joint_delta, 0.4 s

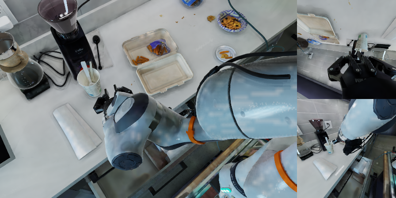R joints 5 -6 29 -144 -90 136 119, 518 193 166, 79 -33 -52, 28 94 -18, 28. Camera 149 327 836, 34 -29 -89, -63 -77 0

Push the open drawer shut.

R534352458389747578217501
